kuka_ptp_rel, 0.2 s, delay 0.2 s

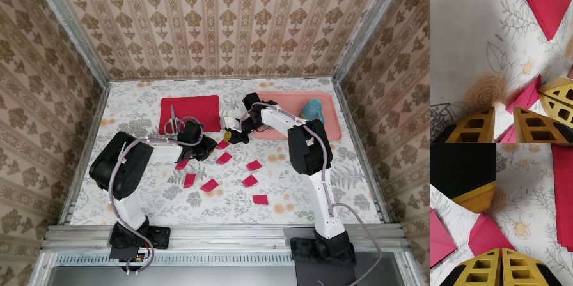R joints 25 142 110 -45 -48 -72, 400 33 20, -20 72 -66, 97 26 -1, 0. L joints -29 104 47 7 13 -74, 358 87 16, 44 -48 -76, 53 -55 65, 14. Camera -93 20 851, 49 6 -87, 8 -100 -2

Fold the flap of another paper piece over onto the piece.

R: PTP_REL {A1 -0.04, A2 0.22, A3 -0.77, A4 0.92, A5 0.01, A6 -0.07}
L: PTP_REL {A1 -0.21, A2 0.42, A3 0.85, A4 -0.41, A5 -0.10, A6 -0.17}
L: GRIP(14.9)
